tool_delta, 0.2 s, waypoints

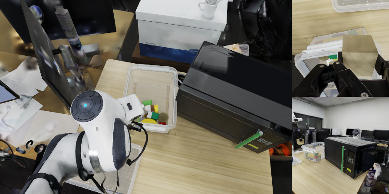R -62 665 247, 16 96 24, -93 7 36, 52. Camera 889, 0 88 48, 100 0 0

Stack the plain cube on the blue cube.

R538508485496498489460
